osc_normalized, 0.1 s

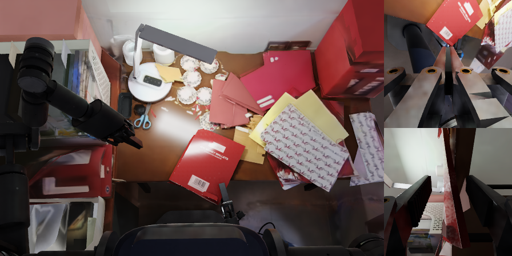R 252 -111 8, 98 22 0, 0 1 -100, 44. L 323 144 334, -12 -48 -87, 33 -85 42, 0. Camera 54 0 1205, 34 -1 -94, -2 -100 0

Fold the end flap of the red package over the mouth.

[-0.028, -0.011, 0.001, 0.000, 0.000, 0.000, -0.21, 0.000, 0.000, 0.000, 0.000, 0.000, 0.000, 1.00]
